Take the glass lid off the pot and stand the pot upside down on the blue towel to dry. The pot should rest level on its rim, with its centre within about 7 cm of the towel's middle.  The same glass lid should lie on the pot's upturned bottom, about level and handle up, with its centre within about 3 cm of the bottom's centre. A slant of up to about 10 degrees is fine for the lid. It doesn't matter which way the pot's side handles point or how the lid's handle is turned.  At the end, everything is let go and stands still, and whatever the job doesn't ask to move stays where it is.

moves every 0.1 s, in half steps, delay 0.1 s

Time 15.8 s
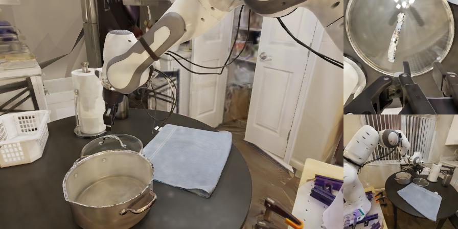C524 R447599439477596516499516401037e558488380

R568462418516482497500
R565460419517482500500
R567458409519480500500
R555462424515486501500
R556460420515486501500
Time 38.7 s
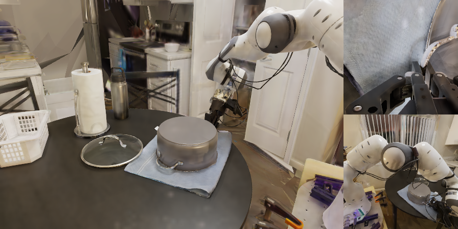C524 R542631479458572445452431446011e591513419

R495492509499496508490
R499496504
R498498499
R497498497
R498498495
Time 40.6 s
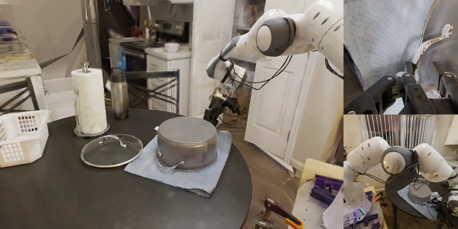C524 R542628481456570444458428444030e592514420

R532392548515496493500
R517376540523492489500
R479384512526490486500
R445396480527488484500
R429432460526490482500
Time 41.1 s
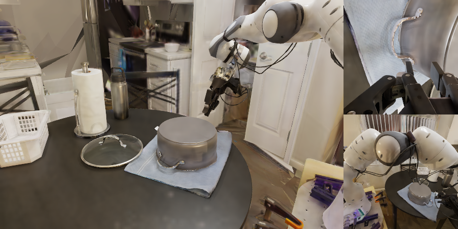C524 R541605489457575450461434436030e593505417

R426462457524494481500
R433482461523496483500
R465502475518500485500
R466512482520502486500
R461516484519502488500
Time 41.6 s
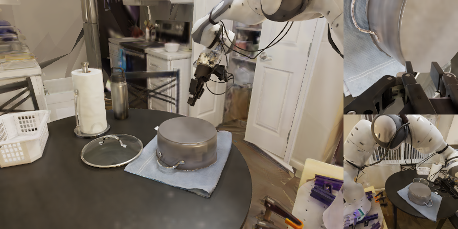C524 R524593482464582455464443426030e586492407

R447516481522502487500
R457516484519502488500
R448518484519502488500
R444518484521500488500
R436520483523500489500
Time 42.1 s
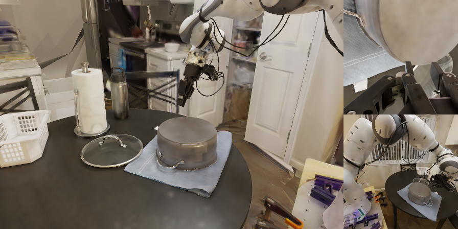C524 R512592477466586461465450421030e581488402

R453520489519502490500
R449520488519502490500
R445520489521502488500
R434520487523500489500
R450518493520502490500
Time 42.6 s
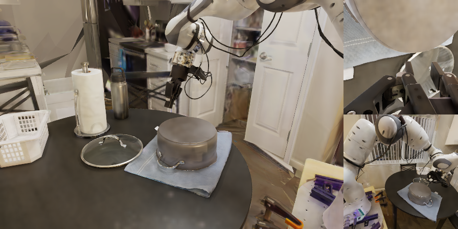C524 R499592472470590467467458416030e576487398

R444520491520502490500
R441522492522500491500
R431522490524500492500
R446522498520502492500
R439528497522502493500
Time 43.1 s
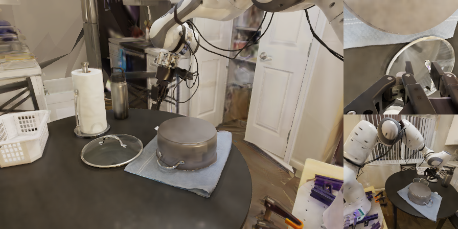C524 R486593466473593474469466411030e571487394

R436534500522500493500
R423540500524500494500
R437540505521500495500
R428546506521500495500
R422550510524500494500
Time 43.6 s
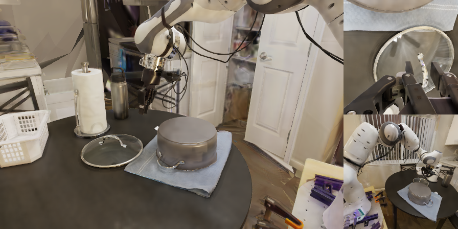C524 R474594460476595481471474408030e565488390

R414554509525500494500
R427550514523502495500
R423554513523500495500
R422556515523500495500
R418558515525500496500
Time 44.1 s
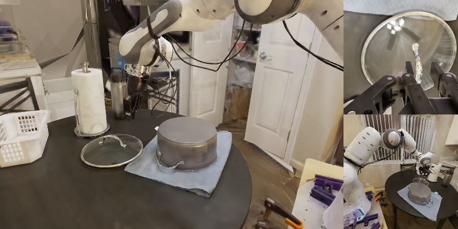C524 R462599455479597488474482405030e559493387

R427552519522500497500
R432552518522500497500
R439548523520502497500
R444544525520502499500
R451540525520502499500
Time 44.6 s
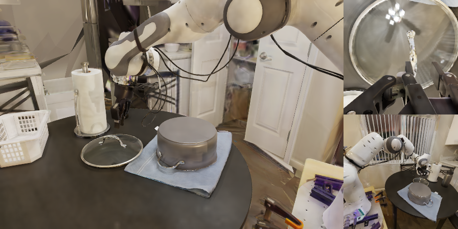C524 R451604452481598494476489403030e553500385

R457538525518502498500
R461534526517502500500
R465532526515502499500
R468532525515502499500
R470532523515502499500
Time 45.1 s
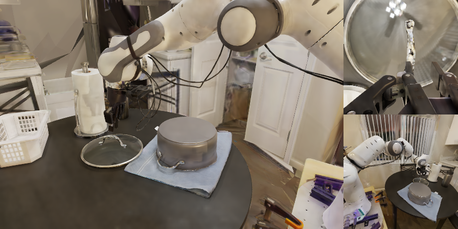C524 R445607451481598498478493403030e550506385

R471532522515504499500
R476530521513504498500
R479526522513504500500
R483524524513504500500
R487522525511504500500
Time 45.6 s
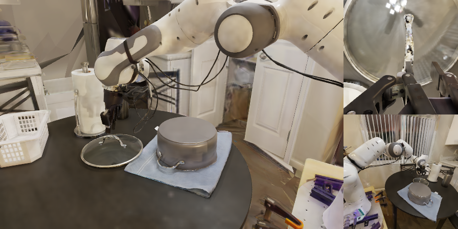C524 R443608450482598499478495403030e548508384

R489522526511504500500
R489522526511504500500
R488522521511502500500
R491516514506502500500
R493508508
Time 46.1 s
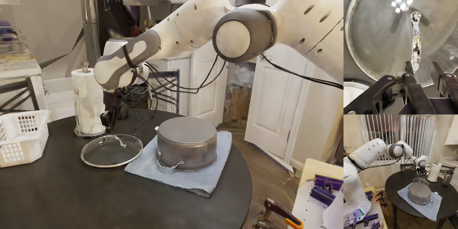C524 R442611453482598503476499403030e547511384

R497500503
R499494502
R502494501
R504496499
R505498498
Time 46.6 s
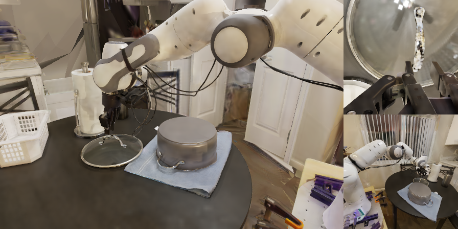C524 R441611454482598505476500403030e547513384

R506500496
R506500496
R506500496
R506500496
R506500496
R506516496498500499515
R508530496498500499515
R506538496500500500512
R503540499
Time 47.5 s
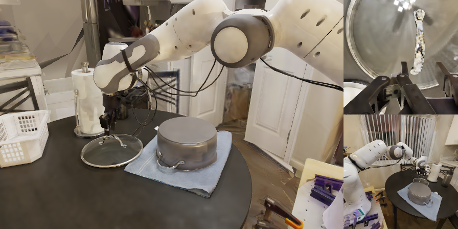C524 R442613454483598504476500403043e547513384

R498536499
R496532501
R494528500
R492524499
R492524499
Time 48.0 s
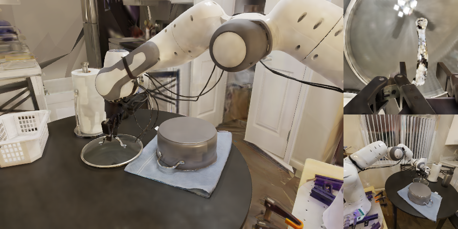C524 R443618454484599504475500403045e546515385

R492520499
R489516500
R489510500
R489506500
R487504500
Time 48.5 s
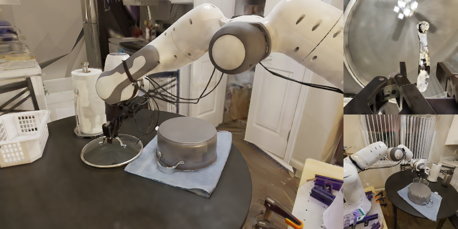C524 R444621454484599504475500403045e546516385

R487504500
R489506500
R493504502
R497504503
R499500504
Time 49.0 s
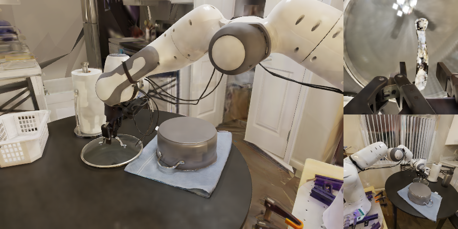C524 R442622453482598505475500403045e546517385

R499498504
hold
hold
hold
hold
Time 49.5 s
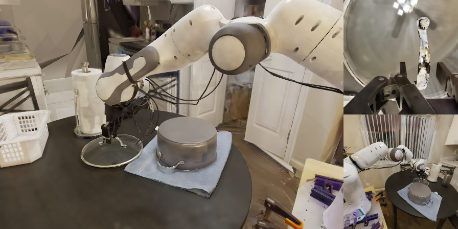C524 R442621454482598505475500403045e546517385

hold
hold
R501500498498498499460
R501500498498498499460
R501500498498500499460
R503500499498500499467
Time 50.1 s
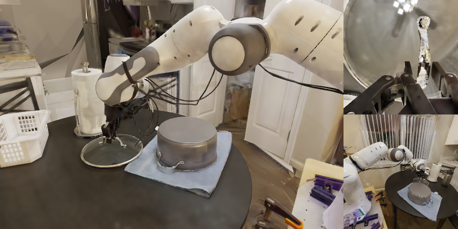C524 R442621454481598505476500403028e546517385

R503500499498500499476
R503500499498500499485
R503500499498500499485
R503500499498500499485
hold
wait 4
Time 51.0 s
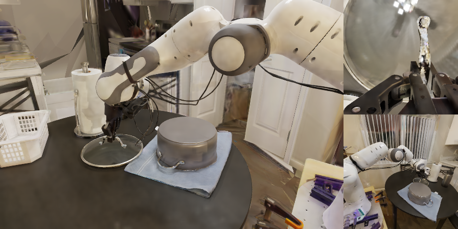C524 R442621454481598504476500403016e546518386

R501494498
R501490498
R501478498
R501468498
R501428498
R498388499
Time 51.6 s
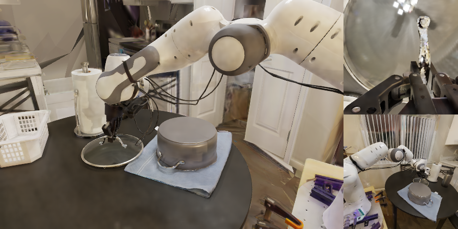C524 R442621454482598503476499403016e546517386

R498342499
R497356501
R500340500
R513342498
R524340498
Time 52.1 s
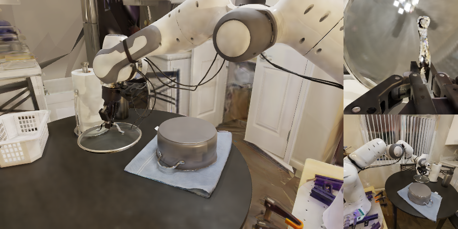C524 R441601454482598502477498403016e549508385

R554368496
R583400494
R599432491
R613454487
R617464489506502502490
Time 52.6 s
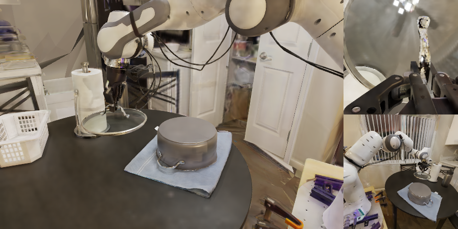C524 R449588455483599501477497403016e554496383

R619466487508502503490
R594464487509502505490
R595462485509502505490
R596460486508502507490
R607460487508502507490
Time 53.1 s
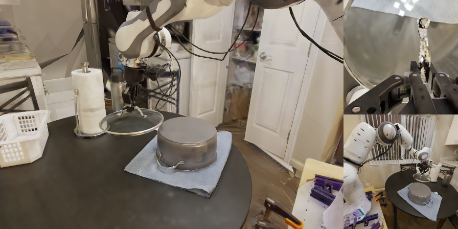C524 R467588454485599501477497403016e563483380

R589460489508502507490
R593460489508502507490
R596460488507502509490
R604460488507502509490
R584460490507502509490
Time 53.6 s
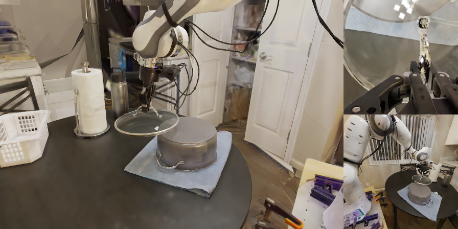C524 R481588454486599501478498403016e570476378

R589458489507504509490
R589458489507504511490
R598460488507504511490
R580462490507504511490
R584464490507504511490
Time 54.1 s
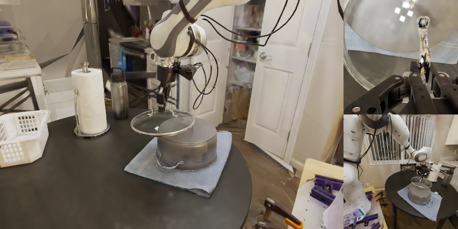C524 R496588453487599501478498402016e577469375

R589466489507504511490
R593468491509504512490
R579466492509504512490
R565478491509504512490
R548488492509504512490
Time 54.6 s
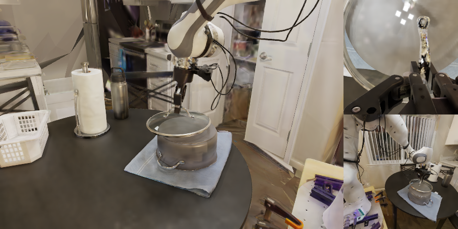C524 R511589453487599500478497402016e584465373

R537494492509506512490
R531496496509506512490
R526492499509506510490
R521486501509504510490
R516486502507504509490
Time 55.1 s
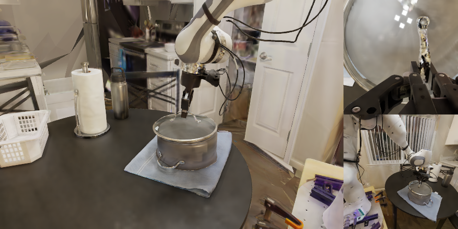C524 R516593452486599501478498402016e586464372

R513488500507506509490
R512488502507506509490
R510490501507506509490
R510494501507506509490
R510496501508506507490
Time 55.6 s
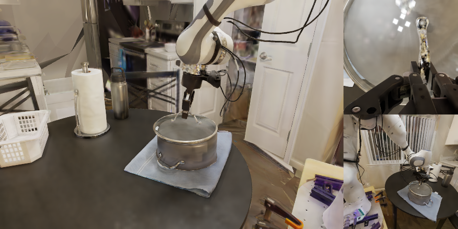C524 R517594451485599501478498402016e586464372

R510498501506506506490
R511498500506506506490
R511498500506506506490
R511498500506506506490
R511498500506506506490
R511498500506506506490
R511498500507504505490
R511498500505502504490
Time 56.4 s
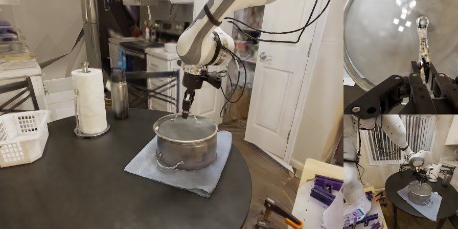C524 R517594452483599502477498403016e586464372

R507498498
R505498498
hold
hold
hold
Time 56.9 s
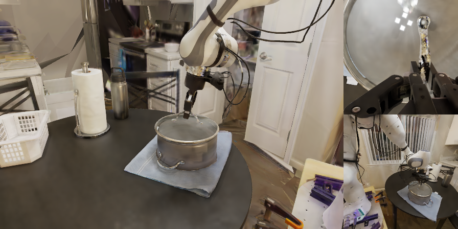C524 R518594452481598504476500403016e587463371

hold
hold
R499498502500500500540
R499498502500500500540
R499462502500500500540
R497424501500500500535
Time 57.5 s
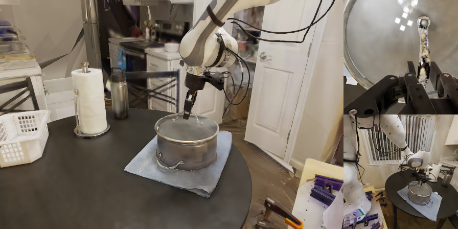C524 R518594452481598505476500403029e588463371

R500384500498500499527
R501356498499500497518
R502386501499502496509
R503428499499504496500
R504474499498506495500
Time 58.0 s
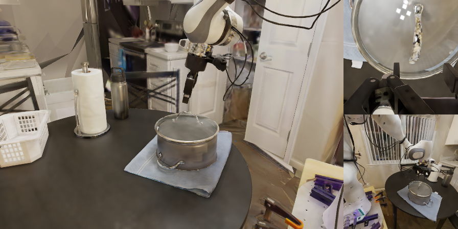C524 R518575451479598505479500402060e595459365

R503500503496506492500
R503510503496506492500
R502508505498506493500
R499506508498506493500
R495504507499504496500
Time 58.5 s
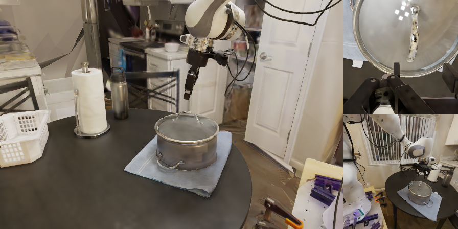C524 R519573451480598504478500402060e597458363

R493500508
R492500506
R494498504
hold
hold
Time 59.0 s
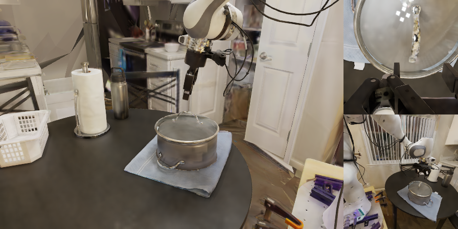C524 R518574452482598504476500403060e596458364

hold
hold
hold
hold
hold
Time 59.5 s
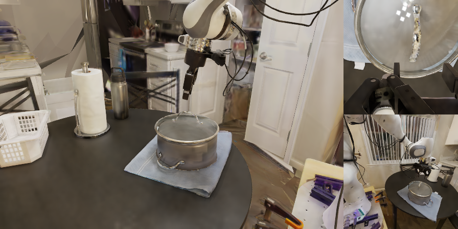C524 R518574452482598504476500403060e596458364

hold
hold
hold
hold
hold
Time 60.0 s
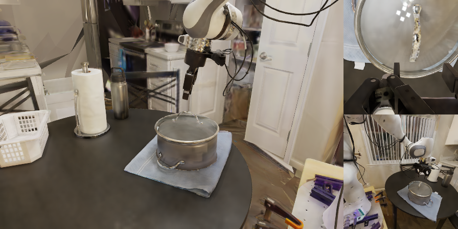C524 R518574452482598504476500403060e596458364

hold
hold
hold
hold
hold
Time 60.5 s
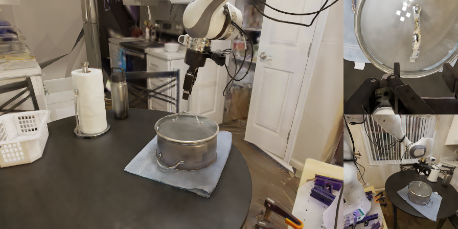C524 R518574452482598504476500403060e596458364

done
